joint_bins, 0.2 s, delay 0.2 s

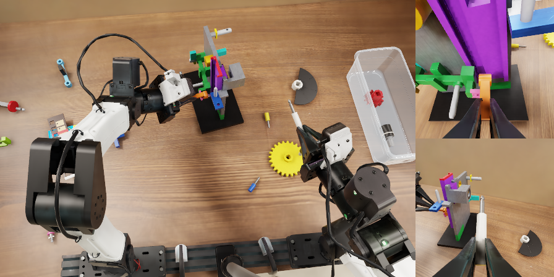R joints 20 9 17 -17 0 -1, 220 -169 235, 93 33 -15, 34 -94 0, 10. L joints -8 100 56 -6 50 57, 377 63 130, 29 -82 -49, -95 -22 -20, 9. Camera -41 47 891, 37 -2 -93, -8 -100 -1

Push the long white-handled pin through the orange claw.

127 128 128 128 127 128 0 128 128 128 128 128 128 0
